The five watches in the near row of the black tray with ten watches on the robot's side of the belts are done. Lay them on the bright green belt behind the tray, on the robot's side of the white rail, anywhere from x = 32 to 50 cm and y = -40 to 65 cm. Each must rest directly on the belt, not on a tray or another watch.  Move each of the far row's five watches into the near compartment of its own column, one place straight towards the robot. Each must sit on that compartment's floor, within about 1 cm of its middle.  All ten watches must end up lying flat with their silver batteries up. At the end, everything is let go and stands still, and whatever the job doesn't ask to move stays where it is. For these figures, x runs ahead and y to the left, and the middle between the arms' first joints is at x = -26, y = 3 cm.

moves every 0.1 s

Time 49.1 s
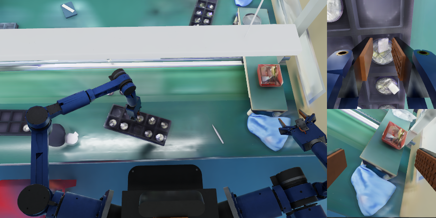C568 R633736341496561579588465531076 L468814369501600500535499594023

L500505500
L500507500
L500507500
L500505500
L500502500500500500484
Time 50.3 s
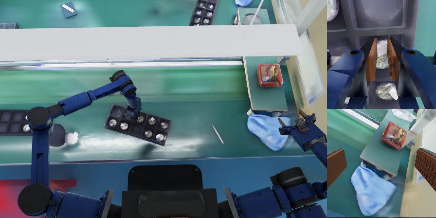C568 R633736341496561579588465531076 L468817369501600500536499593012

L499488501
L500487501
L500487500
L500487501
L500493501
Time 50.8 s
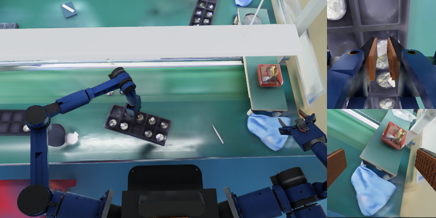C568 R633736341496561579588465531076 L468810369501600501536499593012

hold
hold
hold
L499500496
L497500491
L496500489
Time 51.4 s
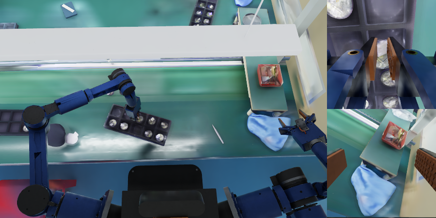C568 R633736341496561579588465531076 L468810366501600500536499593012

L496500489
L495500489
L495501489
L495501489
L495500489
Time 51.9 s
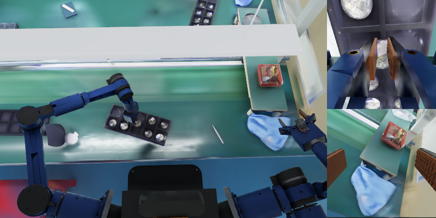C568 R633736341496561579588465531076 L465810360501600500536500593012

L495500489
L496500489
L496501489
L496502490
L497507493
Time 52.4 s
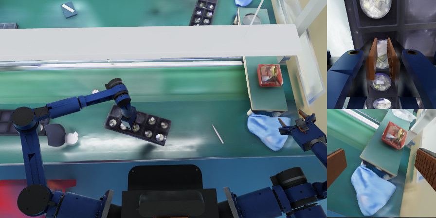C568 R633736341496561579588465531076 L463811354501600500536500593012

L499510495
L500506497
L500506499
L500509500
L500509500
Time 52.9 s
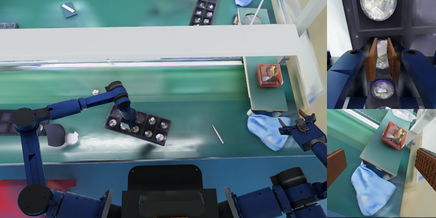C568 R633736341496561579588465531076 L462815354501600500536499593012

L500507500
L500506500
L500503500500500500514
L500501499500500500513
L500500500500500500509
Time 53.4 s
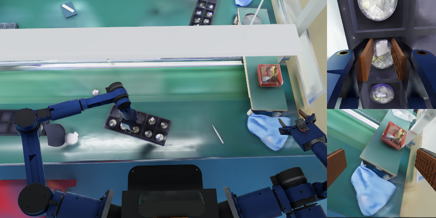C568 R633736341496561579588465531076 L462817354501600500536499593022

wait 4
L500496500
L499492501
L499490501
L500489500
L500488501
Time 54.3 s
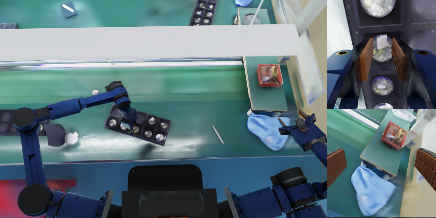C568 R633736341496561579588465531076 L463813353501600500536499593023

L500487501
L500493500
hold
hold
hold
L519501492498497494500
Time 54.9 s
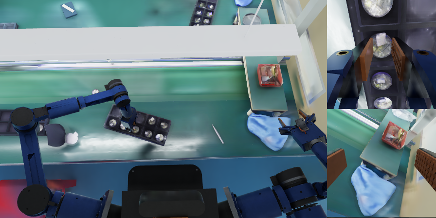C568 R633736341496561579588465531076 L465810353503600500535499594023

L553501478494491483500
L556499476493490483500
L524499489497496493500
L503500498
hold
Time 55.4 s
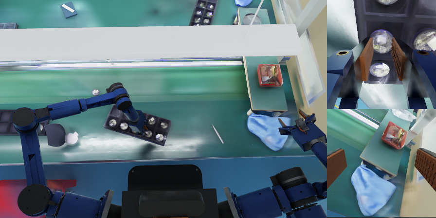C568 R633736341496561579588465531076 L480810347520598495526500597023

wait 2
L502502500
L504504500
L502508500
L501511500
L500510500
L500509500
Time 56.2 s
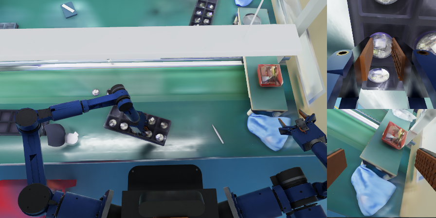C568 R633736341496561579588465531076 L481815347520598495525500597023

L500507500
L500505499
L500502500500499500484
L500500500500499500484
L500500500500500500491
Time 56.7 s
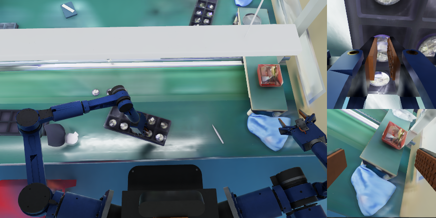C568 R633736341496561579588465531076 L481816347520598495525500597012

L500500500500500500495
L500500500500500500495
L500500500500500500495
L499496502
L497492503
L498489502
L500487501
L500487500
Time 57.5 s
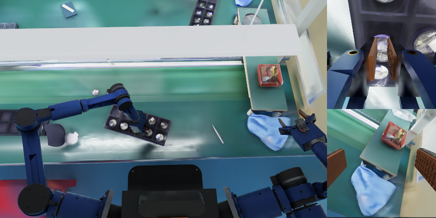C568 R633736341496561579588465531076 L481812347521598495525500597012

L500488500
L500487501
L500487501
L500487500
L500487500
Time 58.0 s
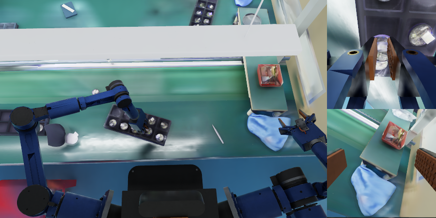C568 R633736341496561579588465531076 L481805347521598495525500597012

L500488501
L500488500
L500492500
L500498500
hold
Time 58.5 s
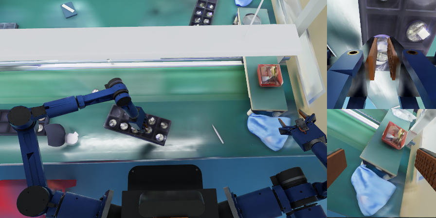C568 R633736341496561579588465531076 L481801347521598495525499597012

hold
L501501504500498500490
L502503515500492500490
L504506528500485500490
L505508540499479501490
L505511549499474501490
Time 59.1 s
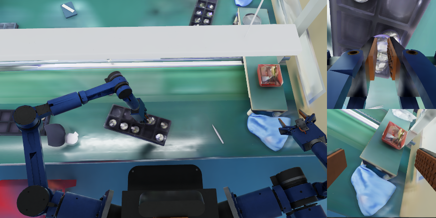C568 R633736341496561579588465531076 L482803363520598500497500600012

L504513553500470501490
L501514556500467501490
L498515557500466501490
L495515554500466500490
L493515549501467500490
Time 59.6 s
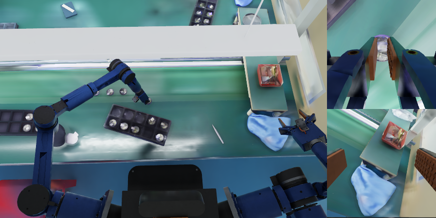C568 R633736341496561579588465531076 L480811393515598512436500577012

L490514542501469500490
L489511536501472499490
L488509529501478499490
L491507520501484500490
L495504512500490500490
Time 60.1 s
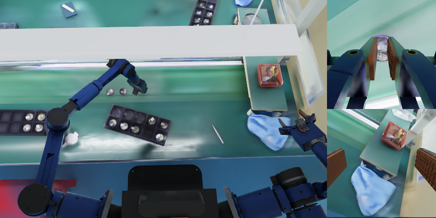C568 R633736341496561579588465531076 L474815409509598519410500543012

L499502503
hold
hold
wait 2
L500504500
L500507500
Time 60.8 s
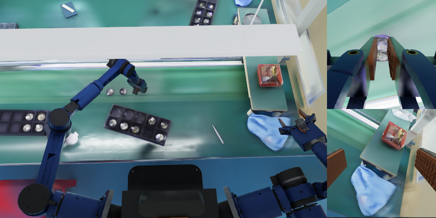C568 R633736341496561579588465531076 L474817410509598519409500542012

L500506500
L500504500
L500504499
L500503500500500500519
L500501500500500500519
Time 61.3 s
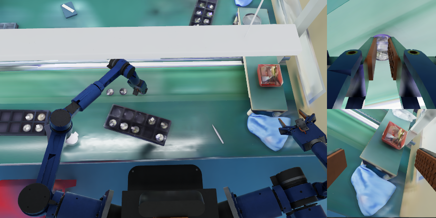C568 R633736341496561579588465531076 L474819410509598519409500542020

L501500500500500500516
hold
hold
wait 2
L499496500
L499492501
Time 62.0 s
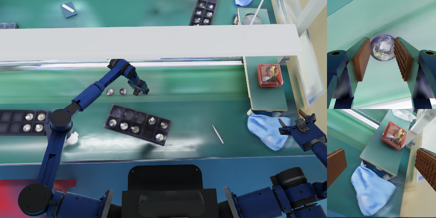C568 R633736341496561579588465531076 L475818409509598519409500542029

L499491501
L500490501
L500490500
L500491500
L500495500
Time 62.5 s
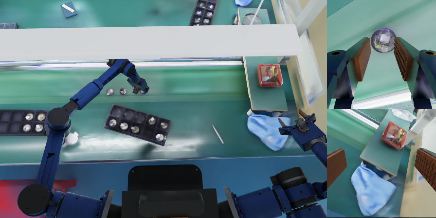C568 R633736341496561579588465531076 L475814410509598519409500542029

hold
hold
hold
L507500488498500500500
L523498455494501501500
L533496421490503503500
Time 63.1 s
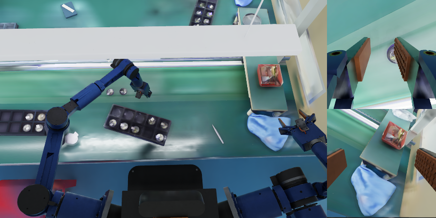C568 R633736341496561579588465531076 L480813396508599513409502542029

L530493406489504506500
L518492414491503507500
L507494445495503505500
L502498479498502502500
L500500497
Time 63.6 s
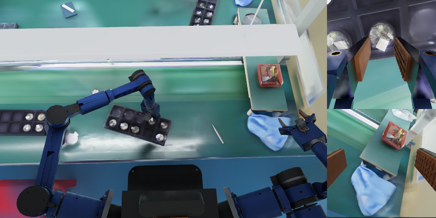C568 R633736341496561579588465531076 L488811365501600500411500546029

hold
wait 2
L500506499
L500511498
L500509498
L500509499
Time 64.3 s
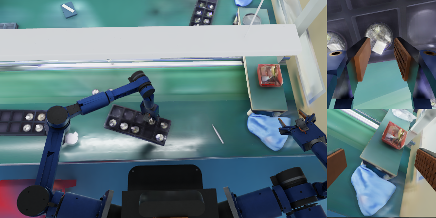C568 R633736341496561579588465531076 L487814365500600500411500545029

L500510500
L499507500
L499504500
L500505500
L498503501500499500479
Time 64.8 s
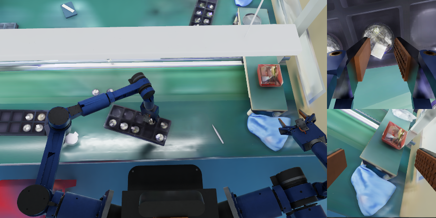C568 R633736341496561579588465531076 L487817365500600500411500545025

L495500502500499500478
L497500503500500500487
L499500501500500500495
L499496499500500500495
L499492499500500500495
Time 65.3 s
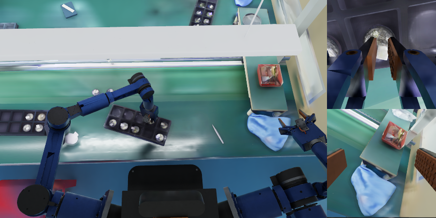C568 R633736341496561579588465531076 L487816365500600500411500545014

L499489499
L500487500
L500488501
L500488501
L500493500
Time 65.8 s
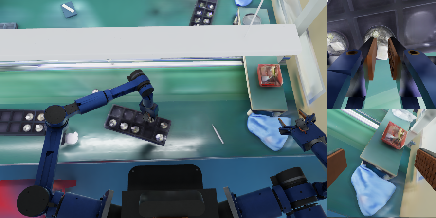C568 R633736341496561579588465531076 L487810365500600500411500545014

L500498500
hold
hold
L499500495
L497500490
L496500489
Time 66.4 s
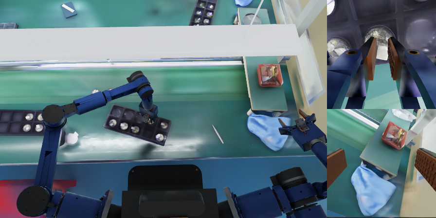C568 R633736341496561579588465531076 L486810362500600500411500545014

L496500488
L497500488
L497500488
L496500488
L496500488
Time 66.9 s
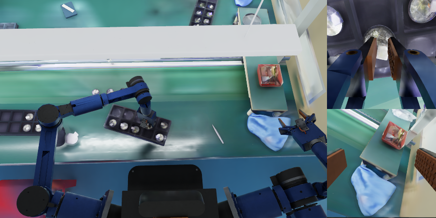C568 R633736341496561579588465531076 L484810355500600500411500545014

L497500488
L497500488
L496501489
L496503489
L498507491
